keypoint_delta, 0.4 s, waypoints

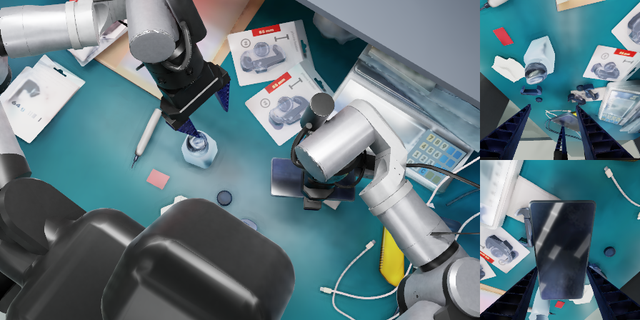R 126 1146 219, 0 100 0, -5 0 -100, 73. L -55 1105 320, 25 93 -26, 71 1 70, 70. Camera 1286, 0 98 22, 100 0 0

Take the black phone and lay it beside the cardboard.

R467469527516499455484500544 L554501451505500576538501482
